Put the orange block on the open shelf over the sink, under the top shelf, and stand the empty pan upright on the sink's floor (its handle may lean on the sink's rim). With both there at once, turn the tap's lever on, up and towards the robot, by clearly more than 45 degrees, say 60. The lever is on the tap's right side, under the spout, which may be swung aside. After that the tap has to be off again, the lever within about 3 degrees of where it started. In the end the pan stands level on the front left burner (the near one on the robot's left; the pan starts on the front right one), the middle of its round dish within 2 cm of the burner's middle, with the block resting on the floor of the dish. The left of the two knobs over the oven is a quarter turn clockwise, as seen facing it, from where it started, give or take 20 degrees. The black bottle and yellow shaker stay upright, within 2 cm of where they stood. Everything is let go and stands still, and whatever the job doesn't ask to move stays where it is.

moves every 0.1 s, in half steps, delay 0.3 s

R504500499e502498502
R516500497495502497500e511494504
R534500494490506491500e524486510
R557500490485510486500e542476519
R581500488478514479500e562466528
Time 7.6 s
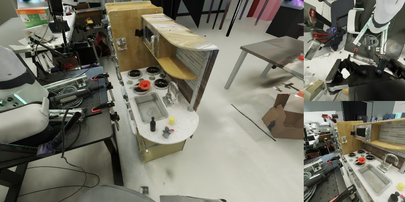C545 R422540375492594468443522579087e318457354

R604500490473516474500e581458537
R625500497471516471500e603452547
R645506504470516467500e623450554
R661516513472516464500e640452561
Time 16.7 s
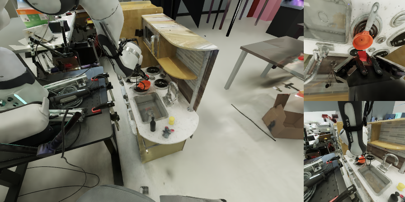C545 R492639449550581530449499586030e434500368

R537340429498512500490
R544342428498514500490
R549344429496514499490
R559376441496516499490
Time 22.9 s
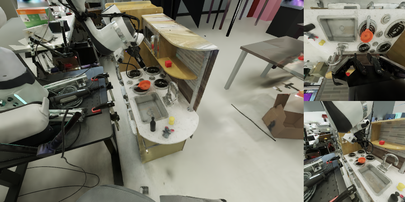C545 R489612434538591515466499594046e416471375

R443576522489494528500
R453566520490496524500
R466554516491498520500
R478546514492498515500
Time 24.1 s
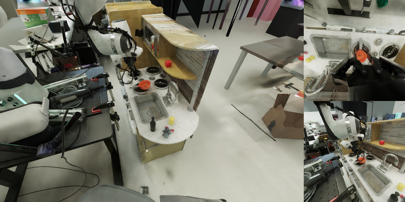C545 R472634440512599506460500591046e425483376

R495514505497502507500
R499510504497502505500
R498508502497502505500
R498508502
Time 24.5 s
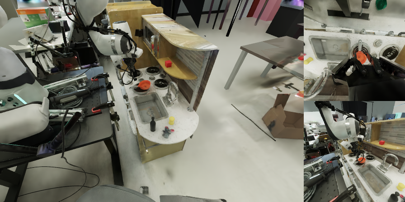C545 R470636441510599505459500591046e426484376

R498508502
R499508504
R499506504
R500504502
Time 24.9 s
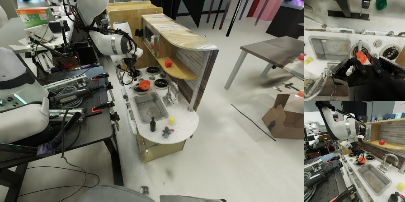C545 R470636441509599504460500592046e426485376

hold
hold
hold
hold
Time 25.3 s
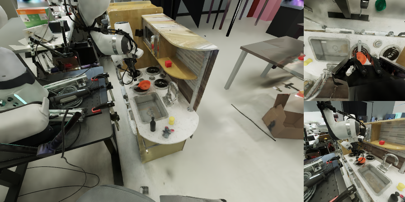C545 R470637442508600503460500592046e427486376

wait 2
R498518498500500500495
R497538496500500500495
R497562496
R501576496
R504574499
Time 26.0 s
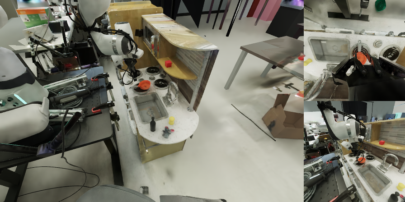C545 R470638442507600504460500592042e428487376

R507566505
R508556509503500495500
R510546509503500493500
R510536509503502493500
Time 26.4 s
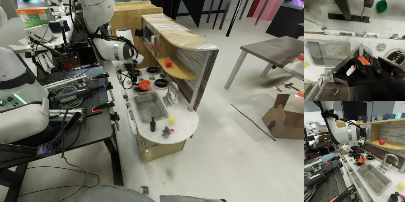C545 R469646440505600502460500592040e430492377

R510530509505502493500
R508526509505502493500
R507526507503500495500
R507526505503500495500
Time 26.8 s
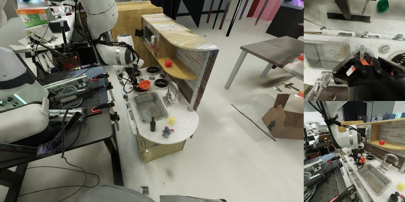C545 R469653440505600502460501591040e432498378

R507526507503500495500
R507522505503500493500
R507516505503500493500
R505510505503500493500
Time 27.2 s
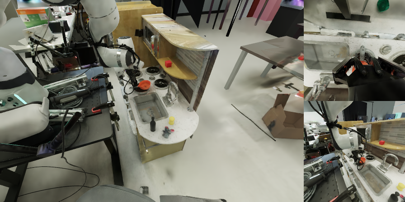C545 R469655440505600502460500592040e433500379

R505506505503500495500
R505504505503502495500
R505504505503502495500
R505504503
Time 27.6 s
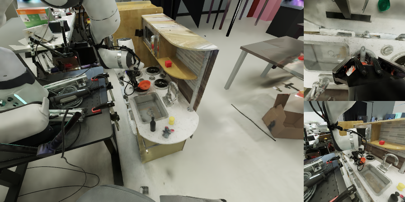C545 R469657440505600502460501591040e434502380

R502504502
hold
hold
hold
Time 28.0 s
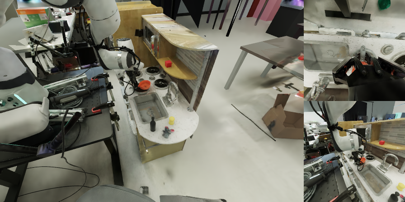C545 R470658441507600503460500592040e433502380

hold
hold
hold
R498500500500500500460
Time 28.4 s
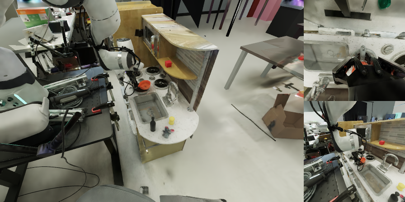C545 R470658441508600503460500592040e433502381

R498500500500500500460
R498500500500500500462
R500500500500500500471
R500500500500500500480
R500500500500500500481
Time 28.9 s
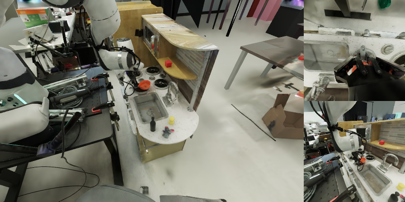C545 R470658441508600503460500592024e433502381

R500500500500500500481
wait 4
R500474498
R500448498500498500490
R514438473500484500490
R525430445500468500490
R518444440498470502490
R519460424496464503490
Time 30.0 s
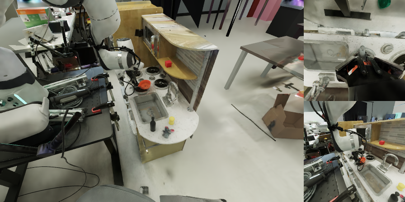C545 R471657442508600504460500592019e433501380

R518474418497458505490
R522482415497450505490
R527486410497446505490
R529488410497444505490
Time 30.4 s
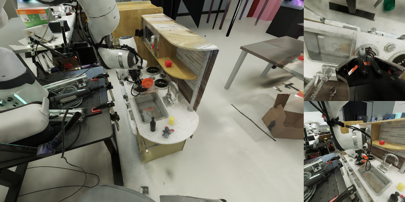C545 R477651434509599506447500585019e433498372

R528494412497444505490
R529498418497444507490
R531500422499444506490
R536500425499444506490
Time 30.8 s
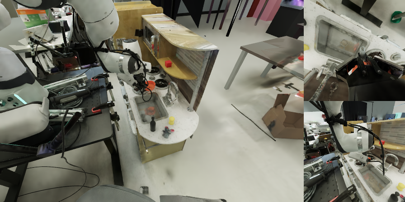C545 R483650421509599507427502568019e433499360

R540500426501444506490
R539518430501446506490
R538536437501450506490
R527540457501460506490
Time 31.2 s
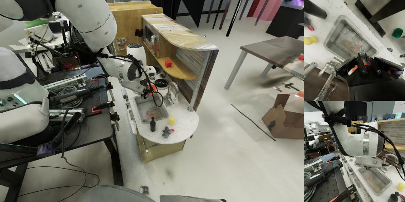C545 R489650407506600507411502546019e432501348

R517560481503474508490
R508576501503484508490
R506584509503490506490e518580511
R505570507501492504490e517564515
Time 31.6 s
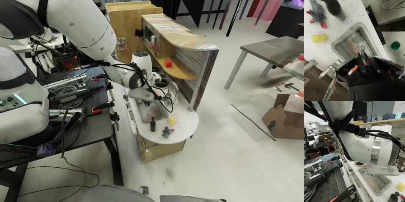C545 R494655396505600507403503525019e432507340

R509566505500494502490
R513554506
R515548506
R515542504
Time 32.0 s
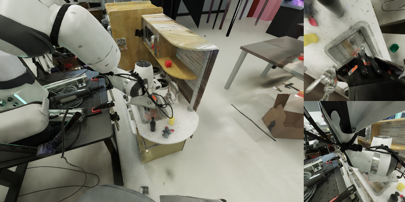C545 R493666396501600508402500522019e434517340

R513532504
R513526504
R513522504
R513520502
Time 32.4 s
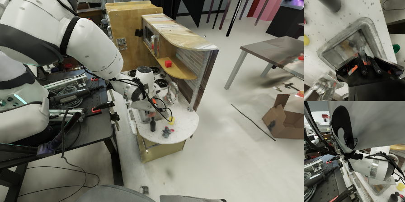C545 R493673396501600508402499522019e435523342

R513518502
R511518502
R511516502
R511512502
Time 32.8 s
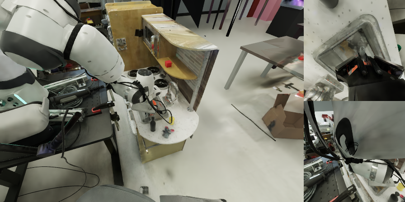C545 R494677396501600508402499522019e435526342

R511506504
R511504502
R509502503
R509502503
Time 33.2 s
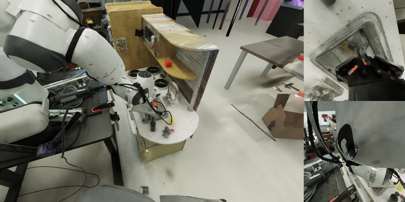C545 R494679396501600508402499522019e436528343

R509502503
R507502503
R504502501
hold
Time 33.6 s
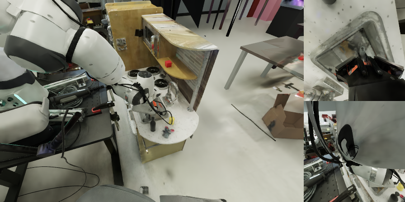C545 R494679396501600508402500521019e436528343

hold
hold
R498500500500502502521
R498500500500502502521
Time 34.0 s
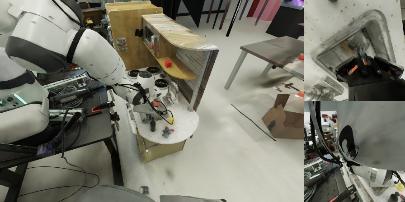C545 R495679396502600509402500519019e436529343

R498500500500502502521
R498500500500500502513
hold
R500496500
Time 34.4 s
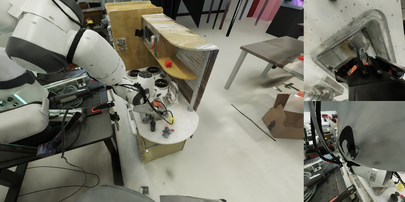C545 R495680396502600509402500520031e436529343

R500496500
R500496500
R500496500
R500496500
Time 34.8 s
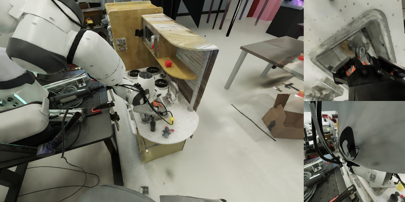C545 R495680396501600509402500520040e436529343

R500496500
R500496500
R498468500
R498442500
R497400496
R490364491
R482360487
R475372482
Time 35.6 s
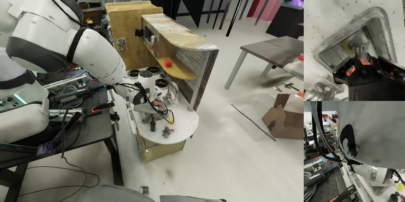C545 R497677398502599510402500520040e435527343

R466412481494500503500
R464450482
R465476486
R470490489
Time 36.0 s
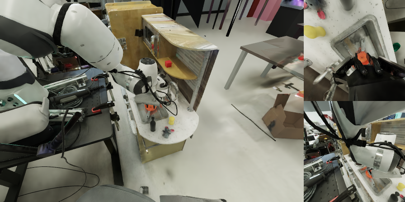C545 R500660398503599510402501520040e434516340

R476492488
R482492487
R485490486
R492490489
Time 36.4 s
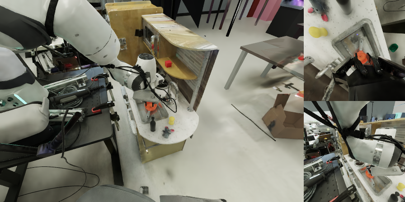C545 R497657398502600509402501519040e433511340

R497492494
R500496498
hold
hold
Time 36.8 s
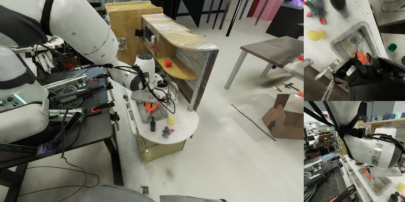C545 R495656396501600509402500520040e432510339

R503504504
R503504504
R503504504
R503504504
